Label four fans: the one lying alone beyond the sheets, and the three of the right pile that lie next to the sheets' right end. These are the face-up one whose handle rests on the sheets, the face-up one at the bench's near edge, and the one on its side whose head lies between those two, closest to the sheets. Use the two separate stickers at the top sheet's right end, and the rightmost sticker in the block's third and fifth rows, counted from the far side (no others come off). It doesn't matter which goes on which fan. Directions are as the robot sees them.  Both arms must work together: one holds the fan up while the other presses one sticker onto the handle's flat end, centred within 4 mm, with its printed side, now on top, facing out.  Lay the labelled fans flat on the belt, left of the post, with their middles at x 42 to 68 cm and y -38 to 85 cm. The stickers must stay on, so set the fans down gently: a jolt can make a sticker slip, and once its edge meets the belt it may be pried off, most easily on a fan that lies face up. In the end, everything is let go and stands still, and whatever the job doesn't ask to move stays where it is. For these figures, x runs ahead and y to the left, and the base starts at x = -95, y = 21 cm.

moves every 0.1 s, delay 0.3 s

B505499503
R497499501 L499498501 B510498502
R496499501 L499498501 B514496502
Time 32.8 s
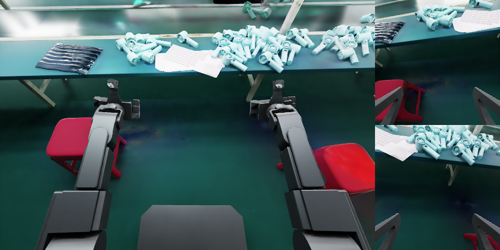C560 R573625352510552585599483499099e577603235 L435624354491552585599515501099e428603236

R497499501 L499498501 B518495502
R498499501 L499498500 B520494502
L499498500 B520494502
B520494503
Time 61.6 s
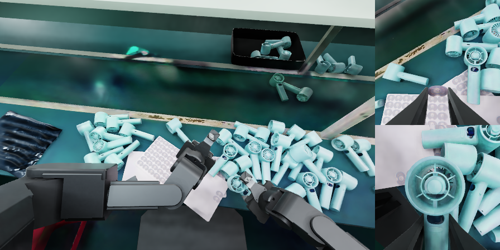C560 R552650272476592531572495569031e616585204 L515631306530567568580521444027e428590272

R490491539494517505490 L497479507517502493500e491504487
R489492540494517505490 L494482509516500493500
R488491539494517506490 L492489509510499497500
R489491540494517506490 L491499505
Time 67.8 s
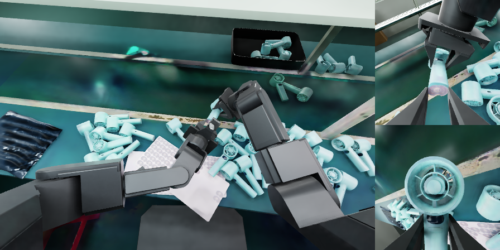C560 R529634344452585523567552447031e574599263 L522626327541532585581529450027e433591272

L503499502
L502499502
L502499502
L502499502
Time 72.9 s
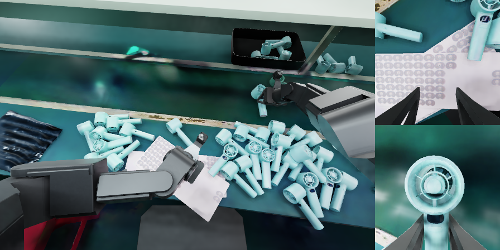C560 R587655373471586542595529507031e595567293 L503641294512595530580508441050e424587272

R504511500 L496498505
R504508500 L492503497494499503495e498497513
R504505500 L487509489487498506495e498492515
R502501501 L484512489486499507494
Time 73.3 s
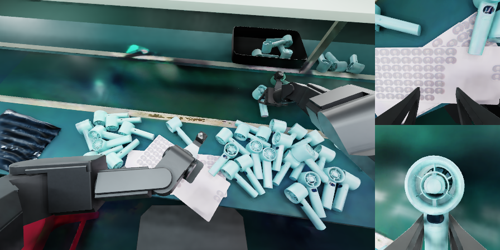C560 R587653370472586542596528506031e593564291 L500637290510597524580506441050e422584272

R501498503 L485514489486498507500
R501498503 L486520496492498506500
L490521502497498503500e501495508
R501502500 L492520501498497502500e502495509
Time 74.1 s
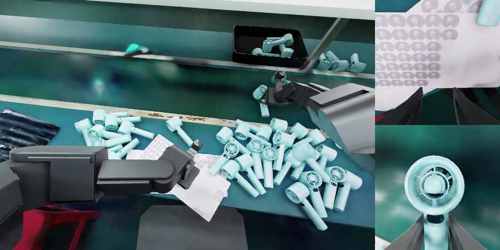C560 R588653370472587542596528505031e593563291 L495645281501600498581498442043e423580277

L497511501e502497504
L498511501e503497505
L498509503
L500504506
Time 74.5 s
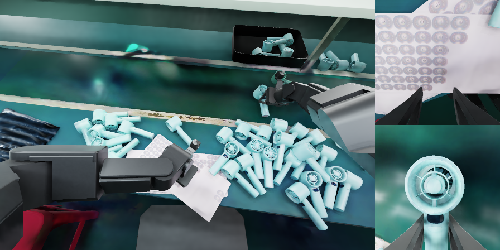C560 R588653370472587542596528505031e593563292 L494647283500600499582500443043e423580277

L501502505
L501501505
L501501505
L501501505
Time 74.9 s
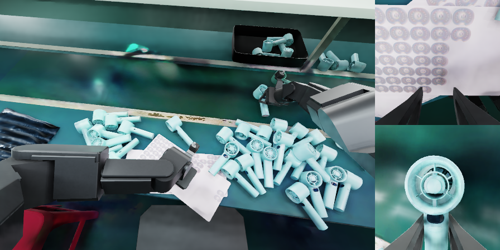C560 R588653370472587542596528505031e593562292 L493650282499600498582500443043e423580277

L501501504
L500501504
L500501503
hold
hold
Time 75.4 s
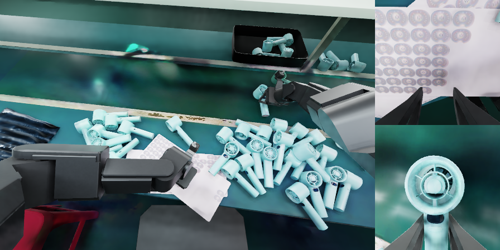C560 R588653370472587542596528505031e593562292 L493650282499600498582500443043e424580278

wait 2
R500505499500501493490 L502509500
R501509499501503485490 L504517500501501499500
R494507497500501489490e510534470 L501518498
R488503498503497495490e509526476 L500517492
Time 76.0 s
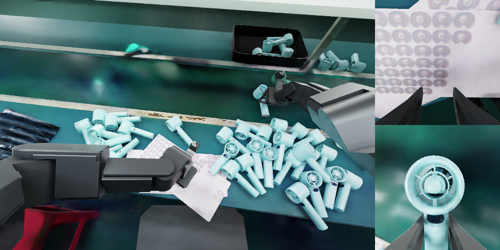C560 R589653370475587542597526505031e593563291 L494651283499600499582500442043e424580278

R494502499 L500516491
R498503498e502502499 L500512492
R498506497e501501500 L499509493
R498507497 L499507493
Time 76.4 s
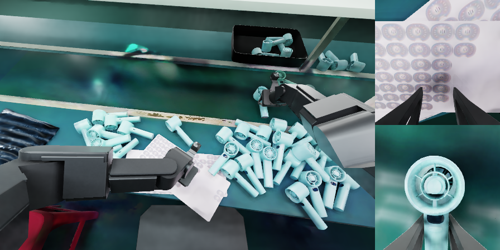C560 R589656370488590542599511503031e593570286 L495657285500600502581501442043e426582277

R498507496499503502490e501499502 L500507492
R498507494e504502498 L500506491
R498506494e504503497 L500505491
R498505495e504502497 L500503491
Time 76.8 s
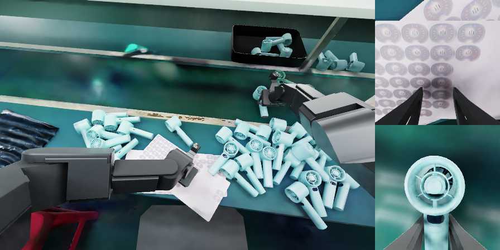C560 R589656371488589543599511504031e592570287 L495659286500600502581501442043e427582276

R498505495499500500525e504502497 L500503492
R498505495499500500525e504502497 L500503492
R498505495499500501523e505502497 L500503492
R500502496499500500505e506501498 L500502492
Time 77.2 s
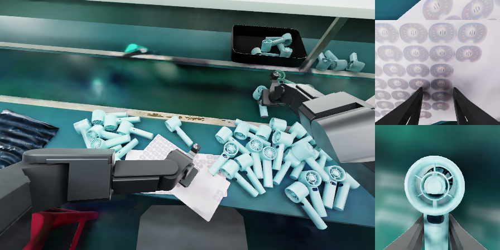C560 R589656371488589543599512503031e592570287 L495660286500600501581501442043e427583276

R503499499e507499499 L499502493
R506499499500497497500 L499502494
R504496502e507499498 L499502494
R506496501e507499498 L499501495499501500495
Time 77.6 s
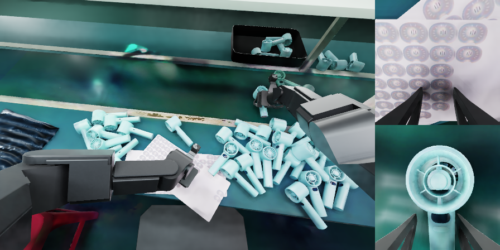C560 R587658370488590542599513502054e591570287 L495660285500600501582501443042e427583276

R502496502501503502500e507499499 L499501495499501500495
R503498501500498497500 L499501495499501500494
R503496502 L498501495499501501494
R505497501e507500498 L498502495499501501494
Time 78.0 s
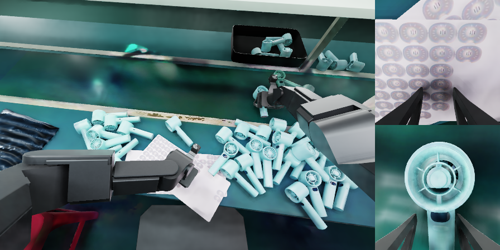C560 R587658370487590542599514502054e591571286 L495660285500600501582500442040e427583276

R504497502e507500498 L498502496499501501494
R501497502501502502500e506499499 L498501496499500501494
Re506499500 L498501496499500501494
R503500499e506499499 L498502496500501500494
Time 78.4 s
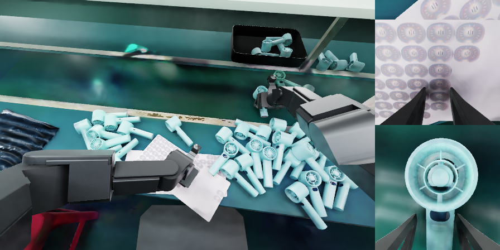C560 R588658370488590542599511504054e591570287 L495660285501600501582500442033e427583276

R502499500e506500499 L498502496500501500494
R500498501e506500499 L497501496499500501494
Re505500499 L497501496499500501494
Re505500499 L498501497499500501495
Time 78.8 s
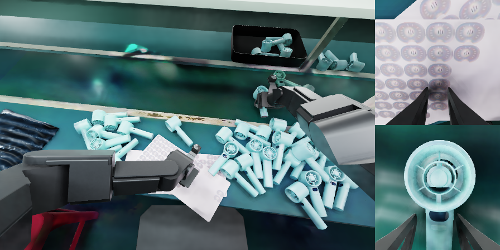C560 R588658370488590542599511504054e591570286 L496660285501600501582500442026e427583276

Re505500499 L498501497499501501507
R501490496e517510483 L498501497
R502482493e526515472 L498501497
R503473489502494496500 L497501497
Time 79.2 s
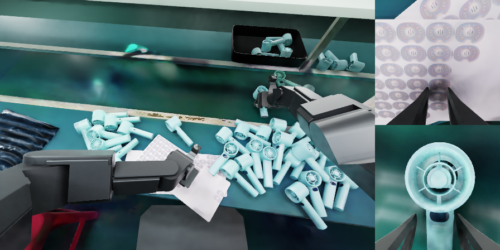C560 R588658370488590542599512504054e592571285 L496660285501600501582500442026e427583275

R495466489502496500500 L497501497
R489466496504496501500 L497501497
R486470489504495501500 L497496497
R485476476501493501500 L497491497
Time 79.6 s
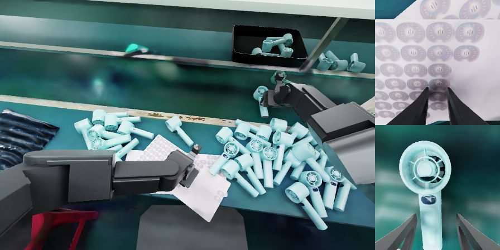C560 R592652366490591539599511500054e600574277 L496660285501600501581500442026e427583276

R488484472501493501500 L498489498
R487489472501493500500 L501481503502500498500
R482489470500491501500 L502474508503500497500
R479493464499490501500 L501470510504500497500
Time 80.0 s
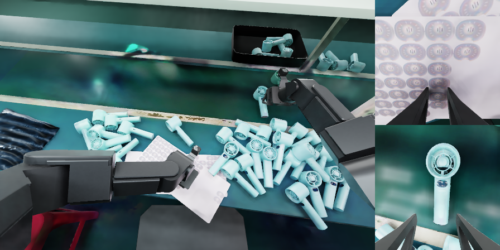C560 R589641359487591540599512507054e607578266 L495660283499600498581500442026e427583275

R487496474499493500500 L499476513504500498500
R486495475500493501495 L501476517506498496500
R484493470499492501495 L501476519508496494500
R482495461498490500500 L502474519508495492500
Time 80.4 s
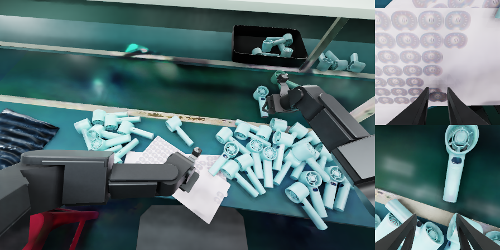C560 R585639348483592536598512516054e612580256 L496655280500600497582498442026e426583275

R487498472499493500500 L501479515506496494500
R485495474500493501500 L502481515507496493500
R483495468499491501500 L502481515508495491500
R482496458498490500500 L501480515508493490500
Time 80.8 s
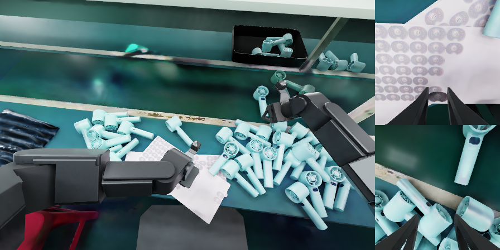C560 R581637337480592533596512525049e615580248 L497649284506600503584497446026e423582275

R487498470498493500500 L499483511506495493500
R484495473499493501500 L501483510505495493500
R483494468499492501500 L502481514507494492500
R482496458498490501500 L502479516508493491500
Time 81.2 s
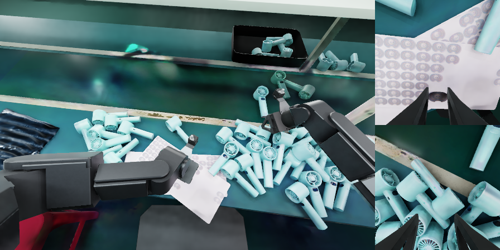C560 R577636326477593529593512534049e619580241 L498646287515598512587492451026e420582272

R487498469498492501500 L500483512506495493500
R485496472498492501494 L500482511506495493500
R483495466498491501494 L500481514508493491500
R481496457497490501500 L501479514508493490500
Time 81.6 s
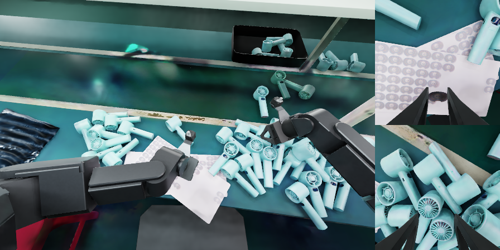C560 R573634317475593526590513541049e621579236 L500642290523595520589488457026e418584269

R485499467497493500500 L499483509505495494500
R484496470499492501500 L499482511506495494500
R483495466499491501500 L501479515508494491500
R483497456497490500500 L501478514508493490500
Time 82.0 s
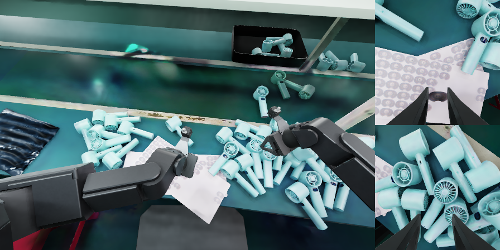C560 R569632305472594521585514550043e624576230 L502638293531591529591481463026e416586263

R485497469498493500500 L499483511506495494500
R484496470498492501500 L499482512506495493500
R483497465498491501500 L501478516508493491500
R483499459497490500500 L502477514508493490500
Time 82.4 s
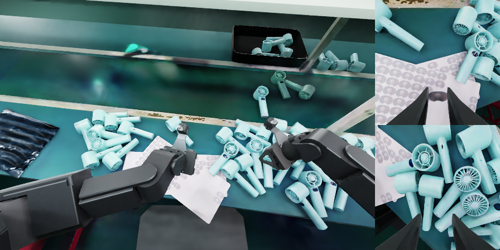C560 R565631295470594517581515557043e626575226 L503634296536585538592475468026e415588259

R482509468497492501500 L505474515510492488500
R482517479499494501500 L504471518511490486500
R485524487498497501500 L508469518511489484500
R485529491496500502500 L509468519512489484500e511516475
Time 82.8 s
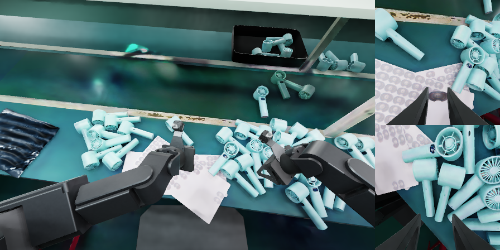C560 R560631283469595511574516565043e627574222 L503630300541577549591468474026e415590253

R488521494497501501500 L509468519512490484500
R491510495 L505470519511489485500
R493502496 L503473519510490487500
R493502497 L503476517509491489500
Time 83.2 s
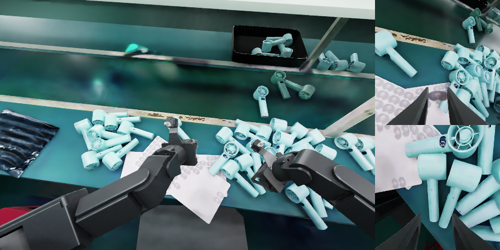C560 R557638281469595510572516568043e626576222 L506622305547559566586453481026e417595243

R493502497 L502480514508492491500
R493502497 L500487510504495495500
R493502497 L498491509503496496500
R496501497 L498488511505496495500
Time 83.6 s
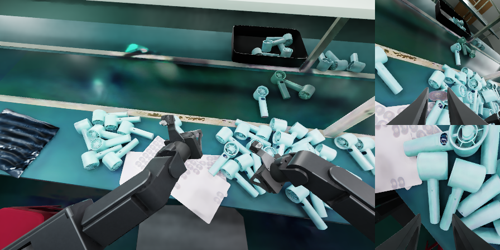C560 R557639280470595509572517568043e625577222 L509613310547542578579441484026e422599236

R499500498 L498489511504495495500
L499490510504496496500
L499489511505496496500
L498489511504495496500
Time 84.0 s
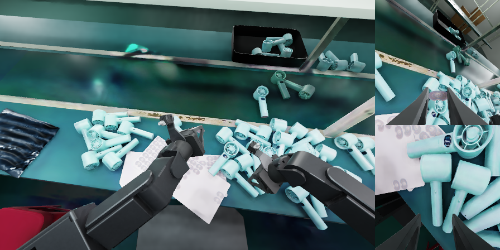C560 R555639280468594509571518568043e624577222 L510611312546535582576436485026e424600233

L498492509502496497500e507505498
L498493506502498499500
L496495506
L496495506
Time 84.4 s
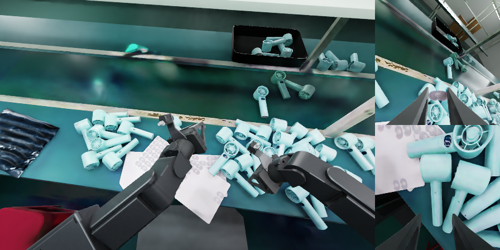C560 R555639280468594509572518568043e624577221 L510609314544529585573433486026e427601232

L496494506
L496494506
L497494506
L498495504
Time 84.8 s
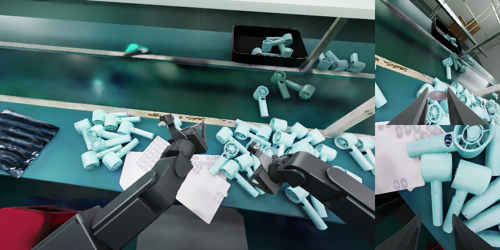C560 R555640280468595509572518568043e624577221 L511609314543529585572432486026e428602231

L499496503
L499497502
L499497502
L499497501
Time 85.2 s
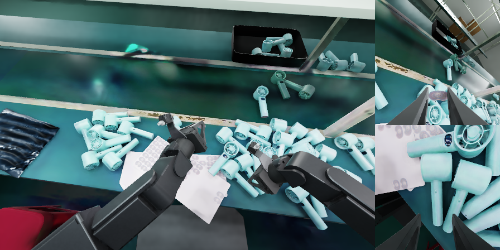C560 R555640280468595509571518568043e624578221 L510608315543529586573433486026e428602231

L500497501
L500497501
L500497501
L500497501
L500497501
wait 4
R495509499504499497500
R490518498507498493500
R483522491504498495500
R485521492504498496500
R495517497503500496500
R497514499501500498500
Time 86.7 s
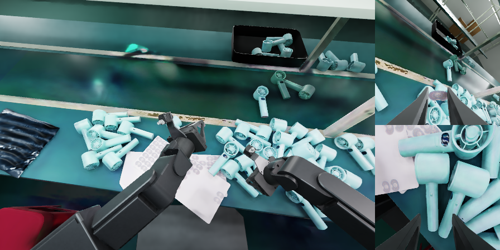C560 R554644280475596516571507570043e622580221 L510608315543528586573433486026e428602231

R498513501
R499513502500500498500
R499512504
R496511504
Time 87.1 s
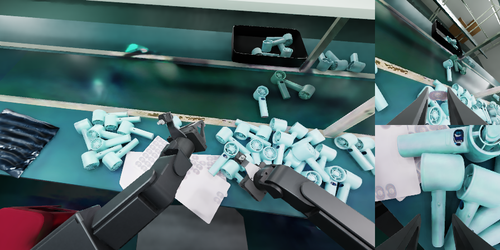C560 R551649279479596520571501571043e618584220 L510608315543528586573433486026e428602231

R498511507
R498511508
R499506507
R499502506
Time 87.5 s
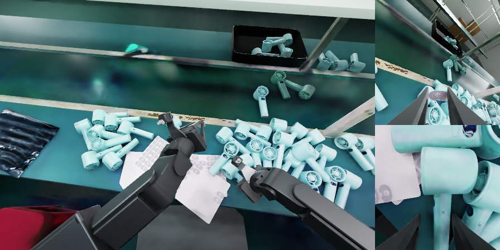C560 R550655278480596519571500571043e615586220 L510608315543528586573433486026e428602231

R500499506
R500498506
R500498506501500500460
R500498505501500500460
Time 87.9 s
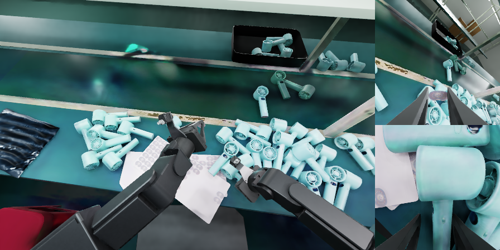C560 R550658279481596519571500571043e614587221 L510608315543528586573433486026e428602231

R500499504501500500473
R499499502500500500479
R500499501500500500479
R500499502500501501479
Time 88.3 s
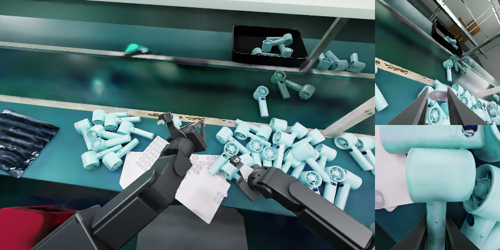C560 R550657280481596520571500571022e614587221 L510608315543528586573433486026e428602231

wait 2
R500491500
R500484500
R499471500497499503490
R499460501496499507490
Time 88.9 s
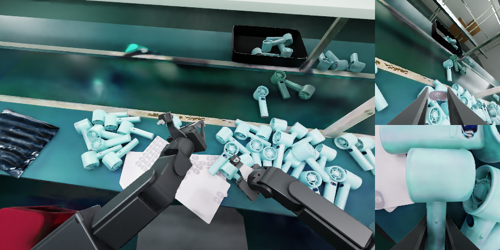C560 R550657280481596520571500571022e614587221 L510608315543528586573433486026e428602231

R503459512496502509490
R505463519494505509490
R499472530496509507490
R493478536497513506490
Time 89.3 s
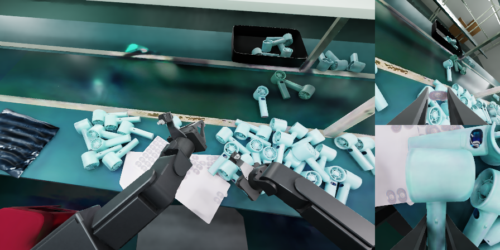C560 R546649278473596510571513569022e615586222 L510608315543528586573433486026e428602231

R486483538496515507490
R482488537495516508490
R492493524498510504490
R494493523497510504490
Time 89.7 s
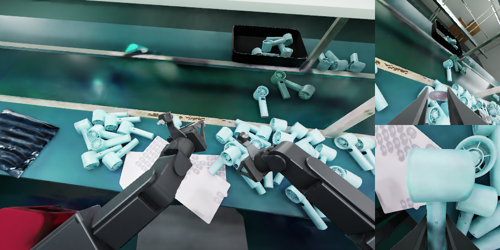C560 R545640288464593506578526556022e615586227 L510608315543528586573433486026e428602231

R493492527494514505490e489503519
R492491526498510504490e493500520
R492489526499508503490
R490493524494512505490
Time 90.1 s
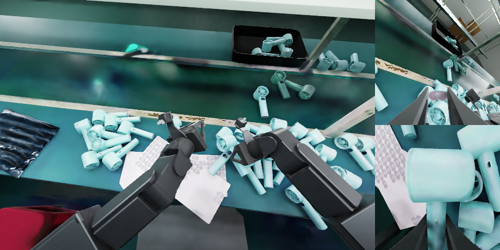C560 R541638298458591506585536539022e607591232 L510608315543528586573433486026e428602231

R489494519496509505490
R490489526498510505490e491499520
R493490529495514505490e491497523
R495492524498508502490
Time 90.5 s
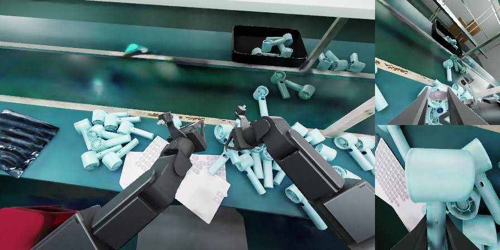C560 R536636308454589507587543524022e602593240 L510608315543528586573433486026e428602231

R487491523497508505490
R488493526494513506490
R492492523497510505490e491497518
R491488526498510505490e492495520
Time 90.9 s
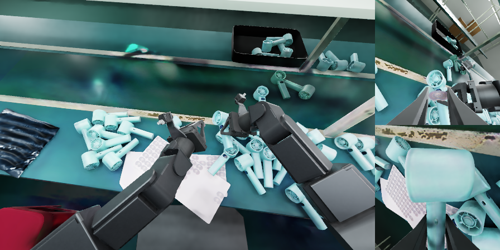C560 R533632318451586511587548510022e598593247 L510608315543528586573433486026e428602231

R495493527495513503490
R495494521497509503490
R487490523497509506490
R490491528494514506490
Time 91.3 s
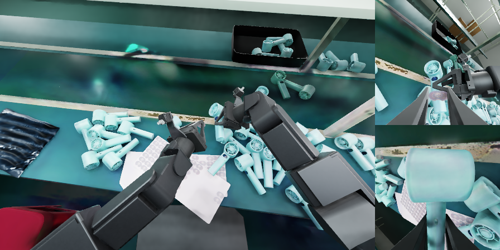C560 R529631327447584513583555490022e592594254 L510608315543528586573433486026e428602231

R493491525497510504490
R491489522498508505490e490494516 L496504513
R496494519496510505490e491495513 L493507523
R496494521497508503490 L489511528
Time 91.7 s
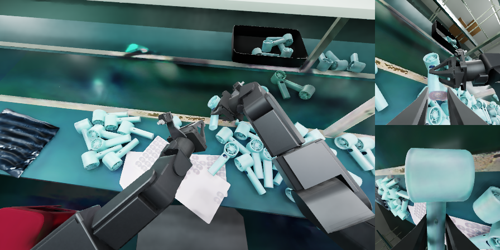C560 R524629337444581517577558473022e584594261 L510608315543528586573433486026e428602232

R494492516498506503490 L491512520
R495493513498506503490 L496512512
R498494513498506502490 L499510509
R497494513499506503490 L501507508
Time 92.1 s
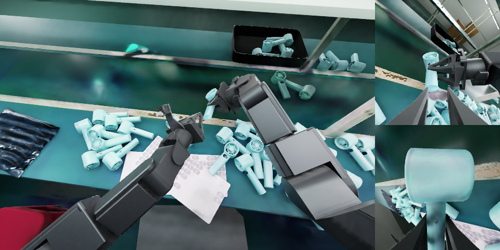C560 R521626344442579519570561463022e579592266 L509608322543526586572432485026e427601236

R497493512500504503490 L501506507
R497495508498504503490 L502505505
R499495508498504502490 L503505505
R498493509500504502490 L503504505
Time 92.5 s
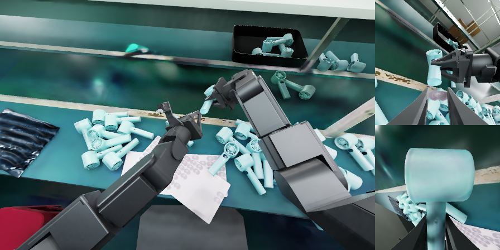C560 R520625348441578522565562456022e576592269 L508611326543527586573433485026e427601238

R498493509500503502490 L503504506
R498495507 L503503505
R500496505 L502503503
R501496502 L501502501
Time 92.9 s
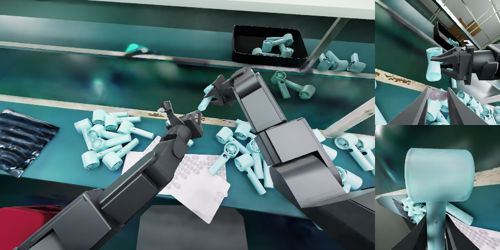C560 R518625351441577523562562452022e573591271 L508612327543528586573433485026e428601239

R501496501 L501502501
R501496501 L501502501
R501497501
R501498501
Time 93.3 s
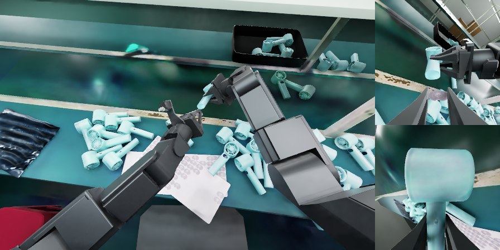C560 R518625352441577523561562451022e572591272 L509612328543528586573433485026e429601240

R501498500
hold
R501498501
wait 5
L498495503
L496491507
L497490510
L498491510
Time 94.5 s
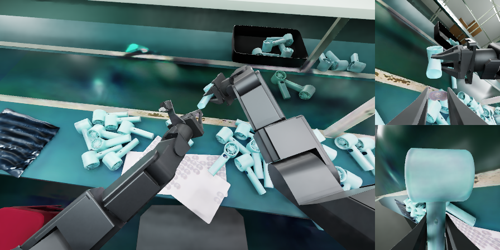C560 R518624352440577523561562450022e572591272 L509613328542528586573433486026e429601240

L500497507
L501501506
L502503505
L502502505
